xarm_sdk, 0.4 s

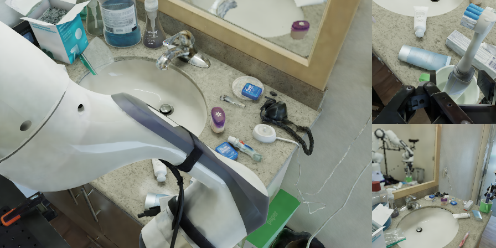R 398 -267 126, 45 54 -71, 77 -63 0, 59. Camera 132 -474 874, 44 41 -80, 68 -74 0
arm.set_servo_cartesian([398.2, -267.1, 125.7, 179.6, -44.8, 51.0])
arm.set_gripper_position(568)

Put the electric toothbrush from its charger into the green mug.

arm.set_servo_cartesian([360.7, -313.1, 185.7, 179.9, -44.9, 50.7])
arm.set_gripper_position(571)
